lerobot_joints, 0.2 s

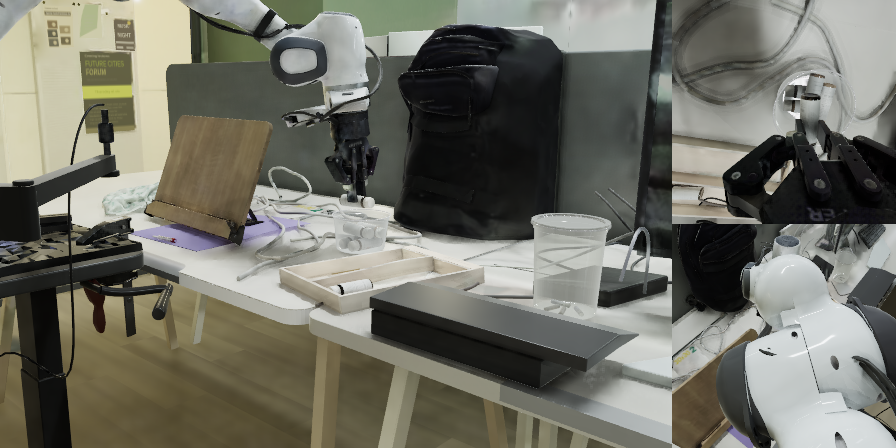R joints -34 51 -13 -80 19 135 35, 552 -517 116, 11 -3 -99, 99 2 11, 22. Camera -435 -1421 337, 70 68 -21, 70 -72 0
{"j1.pos": -33.6, "j2.pos": 51.1, "j3.pos": -13.1, "j4.pos": -79.8, "j5.pos": 19.0, "j6.pos": 134.8, "j7.pos": 34.6, "grip.pos": 25}

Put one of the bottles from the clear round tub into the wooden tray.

{"j1.pos": -35.2, "j2.pos": 49.2, "j3.pos": -13.7, "j4.pos": -79.8, "j5.pos": 14.2, "j6.pos": 130.9, "j7.pos": 23.1, "grip.pos": 0}
